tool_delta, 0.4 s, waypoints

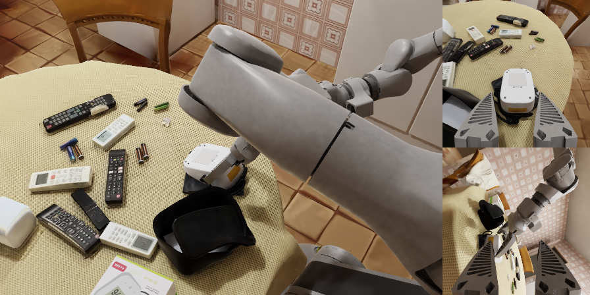R 137 704 710, -90 1 -43, -17 -93 33, 119. L 4 803 666, -42 87 25, 53 2 85, 119. Camera 865, 0 75 66, 100 0 0

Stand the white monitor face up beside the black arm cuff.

R500500500500500500501 L500502502500501501433
